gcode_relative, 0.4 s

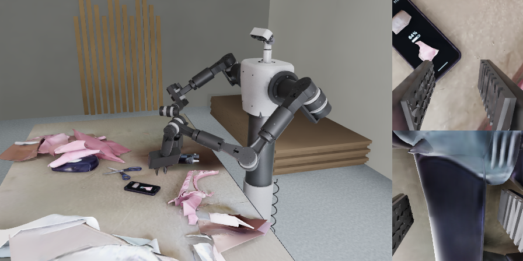R 466 -138 34, 0 1 -100, -49 -87 -1, 64. L 634 146 114, 5 -46 -88, -99 -11 0, 35. Camera 985 1618 874, -32 -88 -34, -94 34 0

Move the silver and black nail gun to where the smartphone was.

T1 G91 G1 X-0.2 Y0.0 Z-4.6
T2 G91 G1 X0.0 Y0.0 Z0.0 A0.0 B0.0 C0.0 S34.0
